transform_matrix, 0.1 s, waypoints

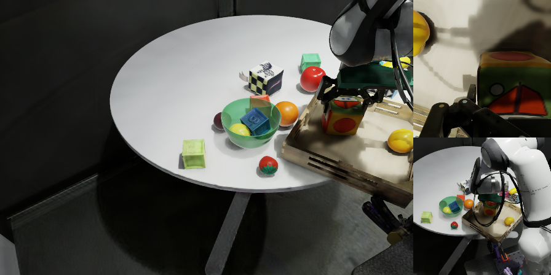R 504 -8 53, 0 -1 -100, 61 79 -1, 88. Camera 137 531 561, 65 -26 -71, -44 -90 -8
matrix: -0.795 0.607 -0.002 0.504 0.607 0.795 -0.007 -0.008 -0.002 -0.007 -1.000 0.053; gripper: 0.088

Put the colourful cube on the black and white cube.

matrix: -0.793 0.609 0.009 0.504 0.609 0.793 0.003 -0.008 -0.005 0.008 -1.000 0.053; gripper: 0.048
